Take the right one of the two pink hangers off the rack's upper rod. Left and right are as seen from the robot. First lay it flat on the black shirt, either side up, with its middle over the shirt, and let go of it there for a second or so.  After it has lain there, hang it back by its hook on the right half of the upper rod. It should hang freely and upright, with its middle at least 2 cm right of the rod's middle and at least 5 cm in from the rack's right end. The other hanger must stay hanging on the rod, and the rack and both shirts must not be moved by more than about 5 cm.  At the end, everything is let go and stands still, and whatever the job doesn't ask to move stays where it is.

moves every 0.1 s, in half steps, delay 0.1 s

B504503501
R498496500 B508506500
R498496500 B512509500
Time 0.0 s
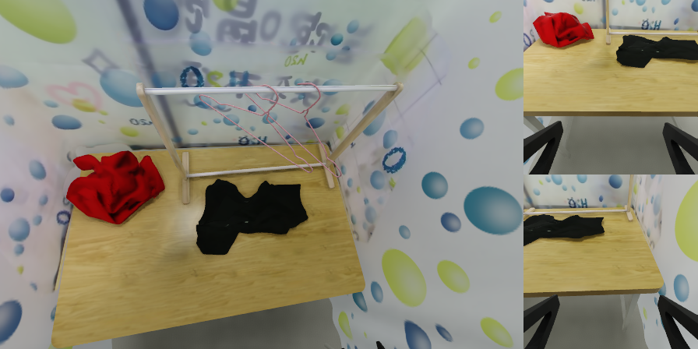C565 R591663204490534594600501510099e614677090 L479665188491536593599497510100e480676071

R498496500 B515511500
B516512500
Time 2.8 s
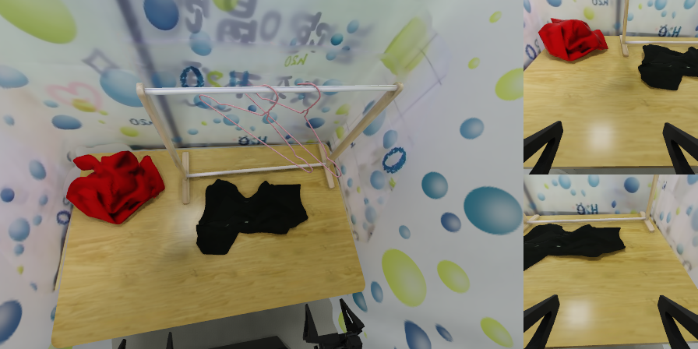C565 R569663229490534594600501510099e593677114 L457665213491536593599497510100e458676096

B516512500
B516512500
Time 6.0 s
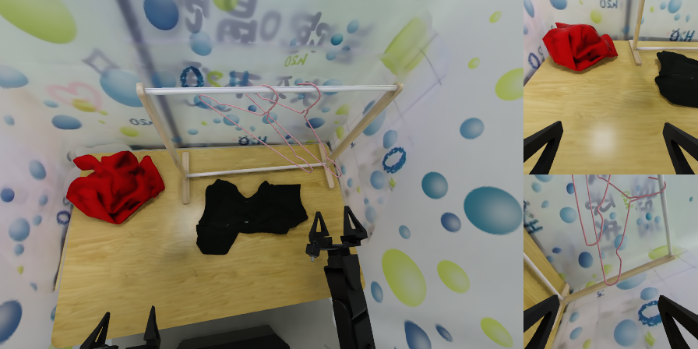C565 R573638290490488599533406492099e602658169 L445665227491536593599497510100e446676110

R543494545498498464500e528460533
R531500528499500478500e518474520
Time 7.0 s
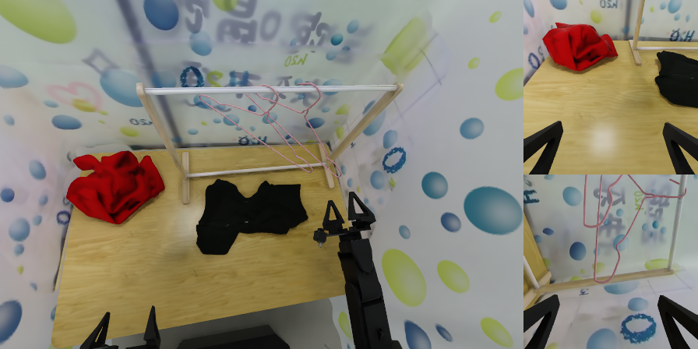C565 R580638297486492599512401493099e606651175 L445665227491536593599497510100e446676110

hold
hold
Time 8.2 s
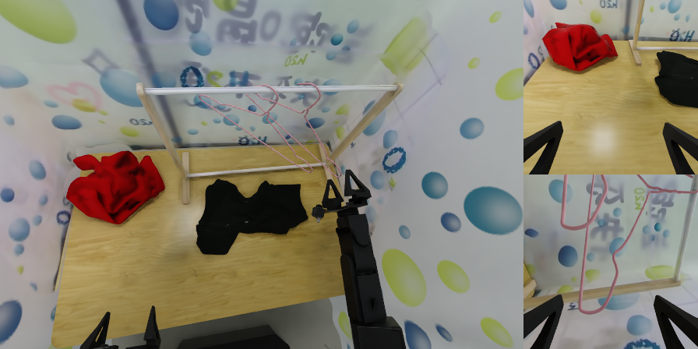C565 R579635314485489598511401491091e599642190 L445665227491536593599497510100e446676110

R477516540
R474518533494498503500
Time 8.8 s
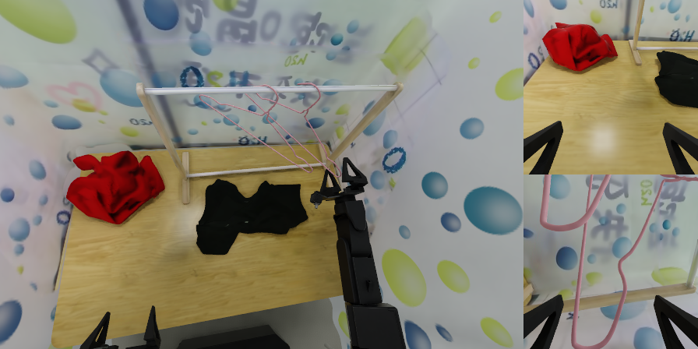C565 R579635322486491599512401493091e595635198 L445665227491536593599497510100e446676110

R474506501
R474504501
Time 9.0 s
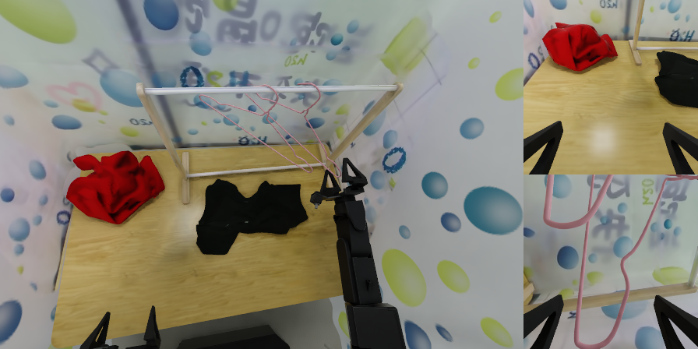C565 R579636322486491599512401493091e594636198 L445665227491536593599497510100e446676110

R478502499
R490502499
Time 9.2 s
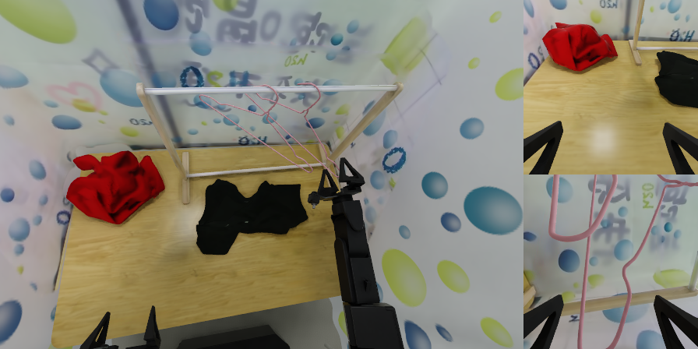C565 R577636322485491599512401493091e594636198 L445665227491536593599497510100e446676110

hold
hold
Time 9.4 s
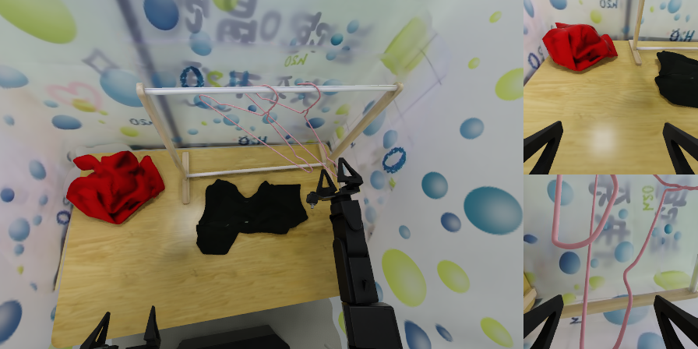C565 R576636322485491598512401493091e593636198 L445665227491536593599497510100e446676110

hold
R500500500500500500460
R500502500500502500460
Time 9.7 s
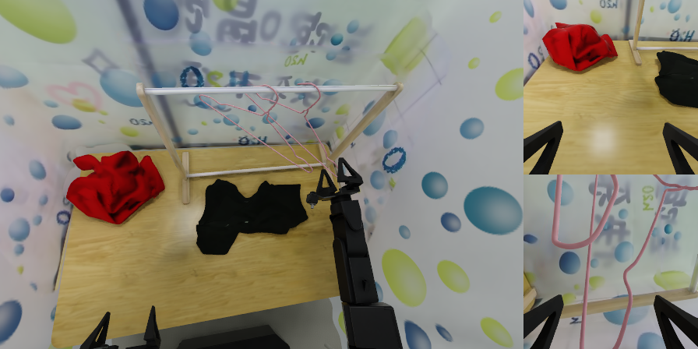C565 R576636322485491598512401493091e593636198 L445665227491536593599497510100e446676110

R500502500500502500460
R498500500500500500460
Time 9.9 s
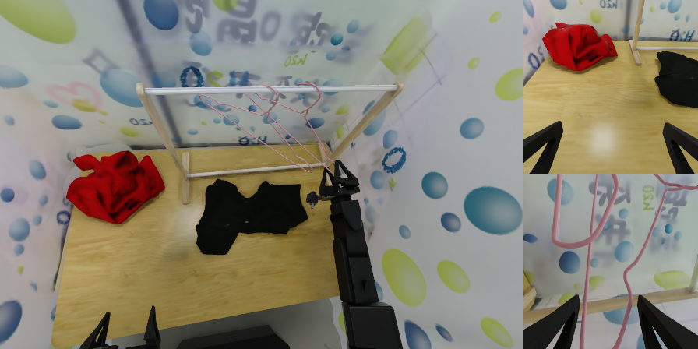C565 R576636322485491599512401493051e593636198 L445665227491536593599497510100e446676110

R498500500502500500460
R498500500500500500460
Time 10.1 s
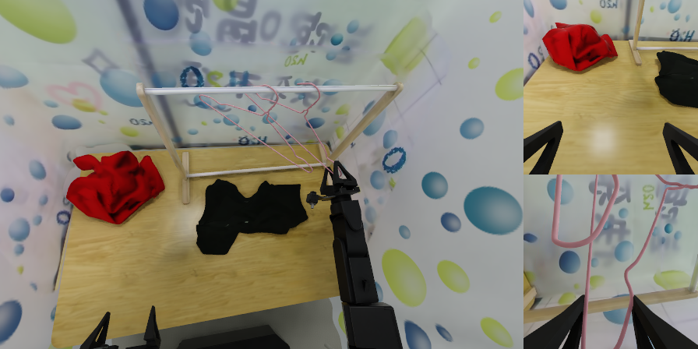C565 R576636322485491599512401493045e593636198 L445665227491536593599497510100e446676110

R498502500500500500460
hold
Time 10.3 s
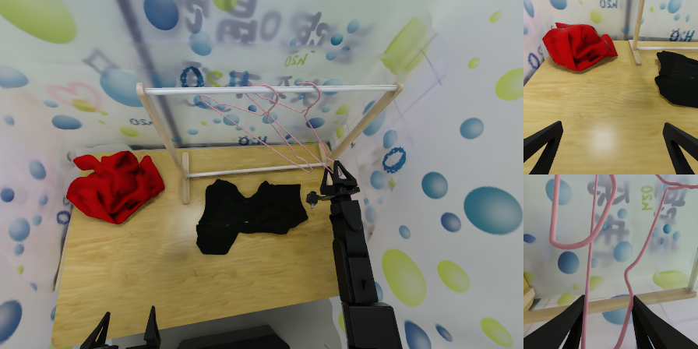C565 R576636322485491598512401493045e593636198 L445665227491536593599497510100e446676110

hold
hold
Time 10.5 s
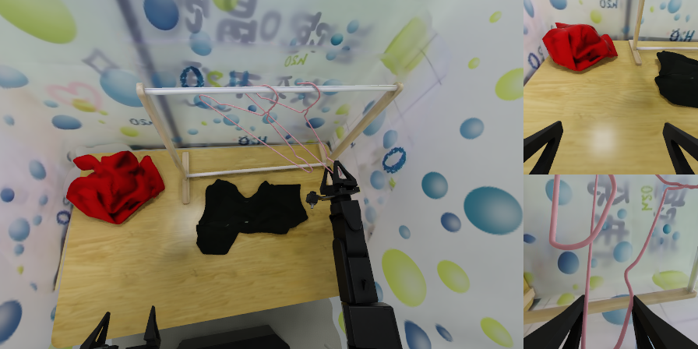C565 R576636322485491598512401492045e593636198 L445665227491536593599497510100e446676110

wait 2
R502486496
R507470495
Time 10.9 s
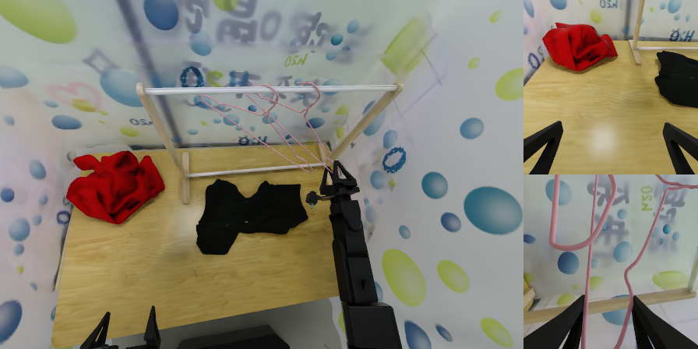C565 R576636322485491599512401493045e593636198 L445665227491536593599497510100e446676110

R516440484
R531426473
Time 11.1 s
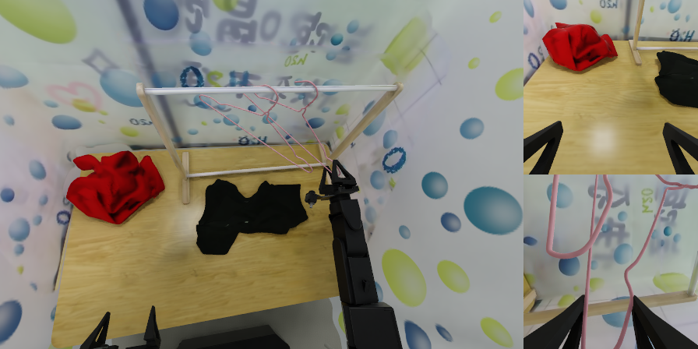C565 R574634322484493599512401495045e593636198 L445665227491536593599497510100e446676110

R569436445504506500490
R591450424502510502490
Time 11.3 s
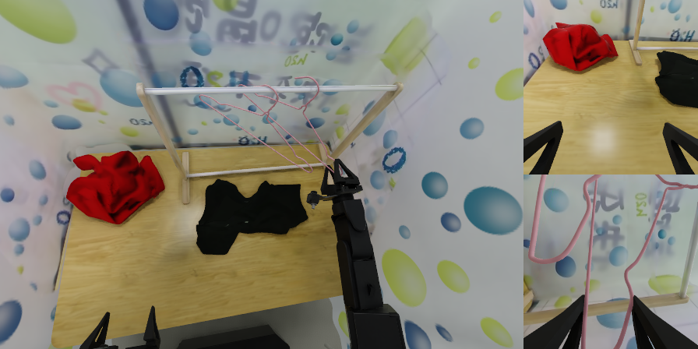C565 R575629319484493599513401495045e597637196 L445665227491536593599497510100e446676110

R587498412497516508490
R575530412493522511490
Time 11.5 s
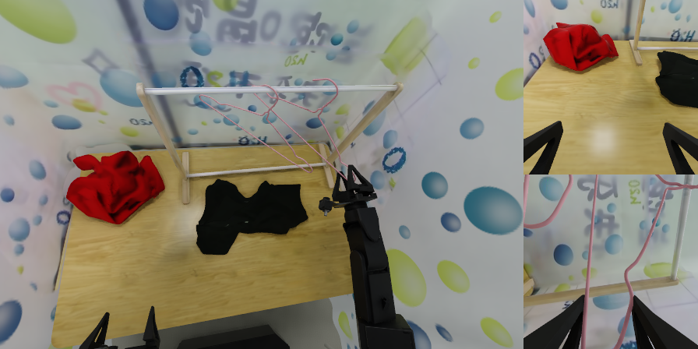C565 R583628312489495599515401497045e602641189 L445665227491536593599497511100e446676110

R543558423486522520490
R526568429481522524490
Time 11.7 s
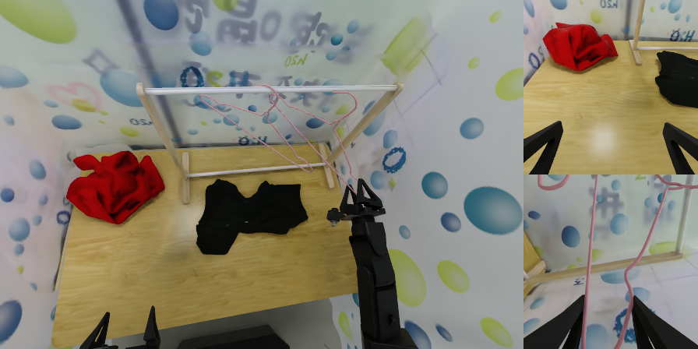C565 R589632306496498600518402499045e605645183 L445665227491536593599497510100e446676110

R505566440476518531490
R476570445471512539490
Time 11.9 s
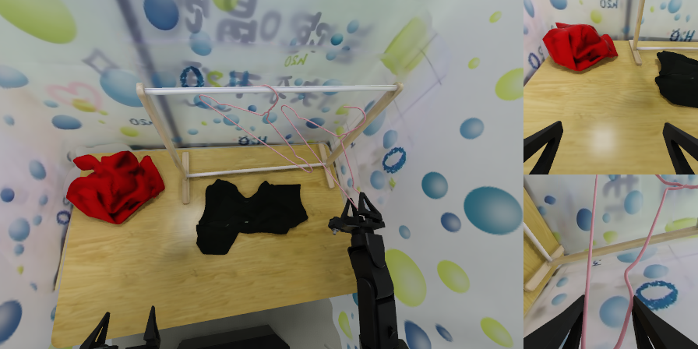C565 R594643298507510599529405508045e605652176 L445665227491536593599497510100e446676110

R462564449469506543490
R459558453471500543490
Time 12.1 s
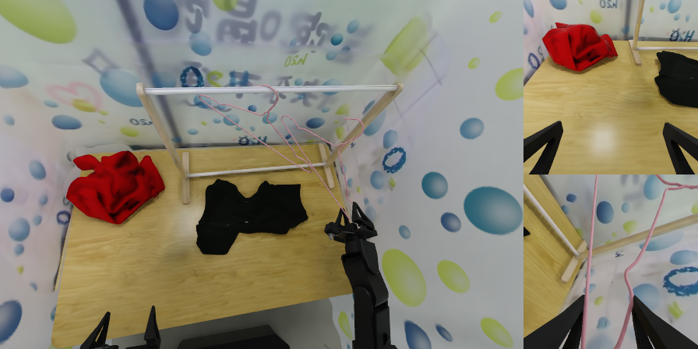C565 R590651293508524597543411518045e601656172 L445665227491536593599497510100e446676110

R455546455473496541490
R451546452471494541490
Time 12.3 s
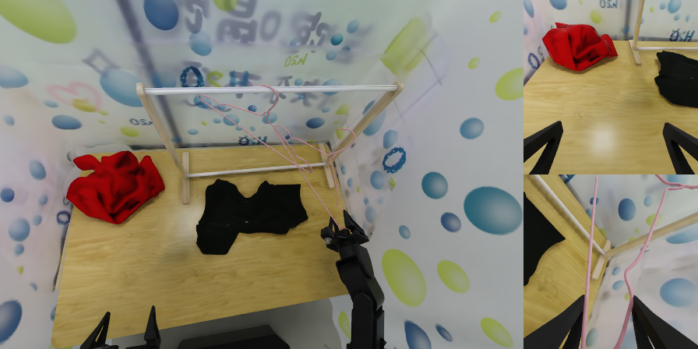C565 R585658288503536593555422529045e597660170 L445665227491536593599497510100e446676110

R441540451471488541490
R437538449471486543490
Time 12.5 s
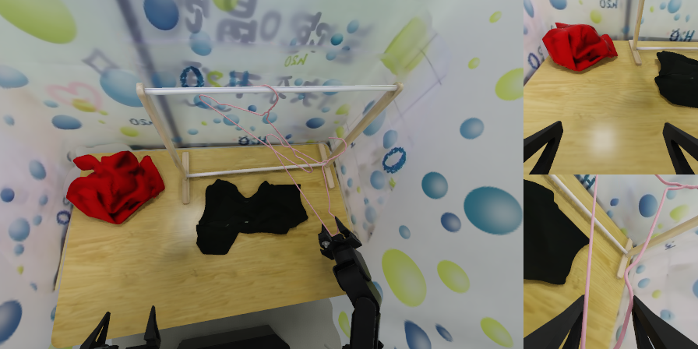C565 R579664284493547588565435539045e593662169 L445665227491536593599497510100e446676110

R435536448471484541490
R432538446469482539490
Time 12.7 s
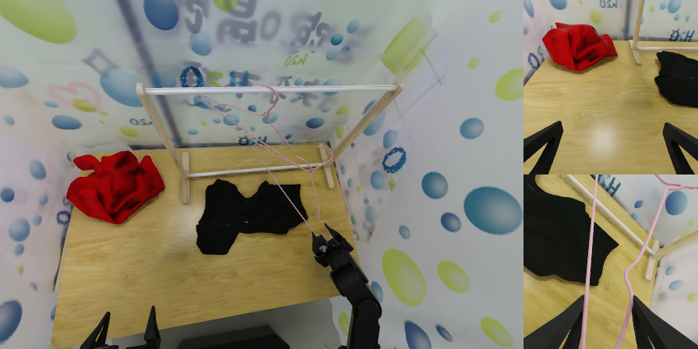C565 R572668278480554582571451550045e589665167 L445665227491536593599497510100e446676110

R430546446468482537490
R428554445466480536490
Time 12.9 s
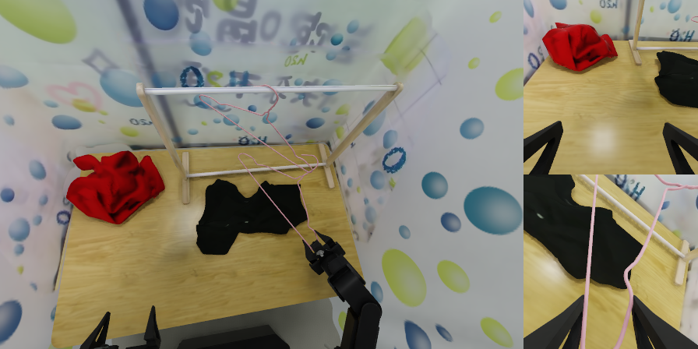C565 R564671273467559574572466560045e585666167 L445665227491536593599497510100e446676110

R430578446466480534490
R437594451468482531490
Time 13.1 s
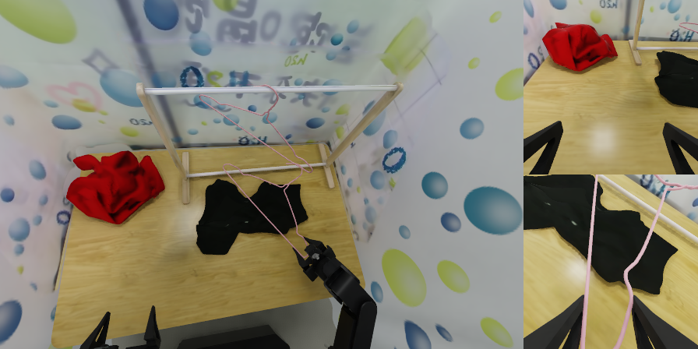C565 R556675268454562564570481568045e581668166 L445665227491536593599497510100e446676110

R460600461474488519490
R481594476483494510490
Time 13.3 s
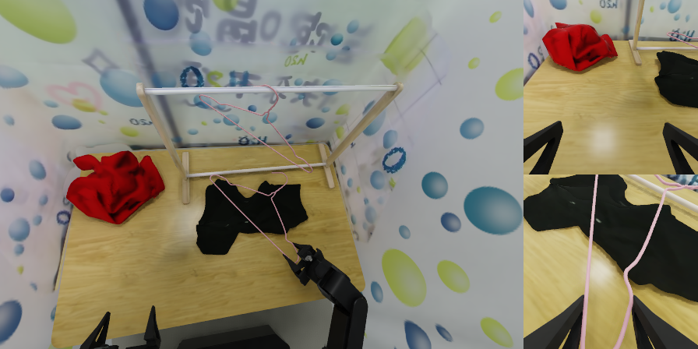C565 R550683264445562555567494574045e579669165 L445665227491536593599497510100e446676110

R496566485492498503490
R503548488494498499490
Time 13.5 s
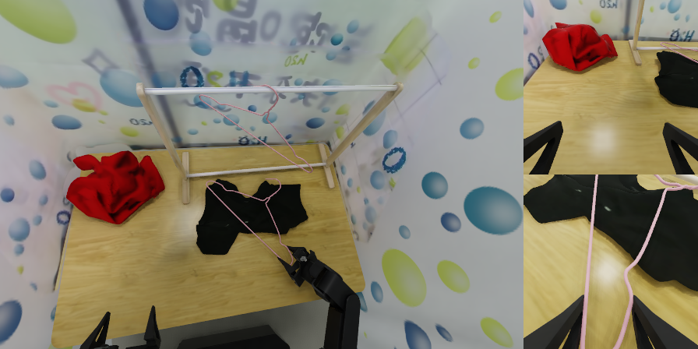C565 R547690262441562552566499575045e579669164 L445665227491536593599497510100e446676110

R511526493
R515514496
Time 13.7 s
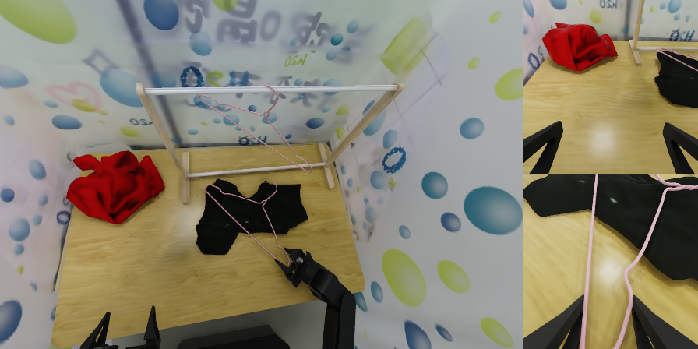C565 R546694261440562551565501576045e579669163 L445665227491536593599497510100e446676110

R518508498
R518506498
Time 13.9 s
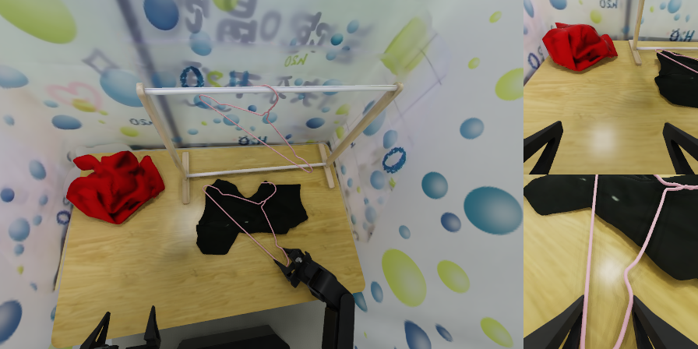C565 R546694261440562551565501576045e579669163 L445665227491536593599497510100e446676110

R516506498
R508504497
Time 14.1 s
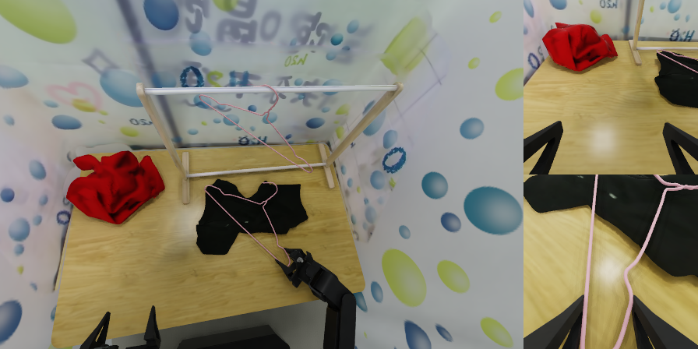C565 R547695261441563551566500575045e580669163 L445665227491536593599497510100e446676110

R502502498
hold
